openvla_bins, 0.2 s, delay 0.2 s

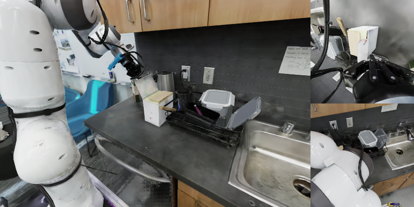R -89 -144 861, 58 78 24, -63 25 73, 1. Camera 504, -7 -89 -45

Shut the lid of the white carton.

145 137 119 138 122 138 1
